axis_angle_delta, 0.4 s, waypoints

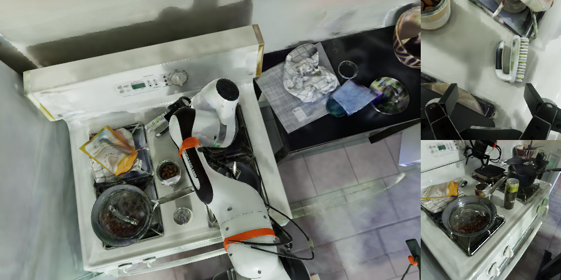R 795 73 102, 14 43 -89, 84 42 34, 88. Camera 458 55 1062, 26 -7 -96, -28 -96 0

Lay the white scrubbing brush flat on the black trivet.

position: 2.7 6.0 -2.7; rotation: -0.93 -0.25 -0.28 25.6
